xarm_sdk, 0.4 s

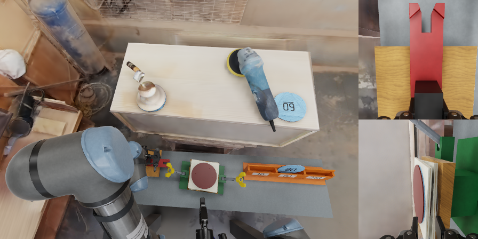R 209 6 812, 98 7 -18, -18 -1 -98, 26. L 387 310 738, 0 1 -100, -100 1 0, 32. Camera 252 84 1770, 35 5 -94, 6 -100 -3
right.set_servo_cartesian([209.5, 5.8, 812.3, -100.2, 0.0, -86.1])
right.set_gripper_position(252)
left.set_servo_cartesian([386.7, 310.5, 738.4, 179.9, 0.7, -90.4])
left.set_gripper_position(306)

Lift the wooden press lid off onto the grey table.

right.set_servo_cartesian([209.5, 5.6, 812.5, -100.2, 0.0, -86.1])
right.set_gripper_position(253)
left.set_servo_cartesian([384.6, 310.0, 732.6, 179.7, -0.2, -90.1])
left.set_gripper_position(0)
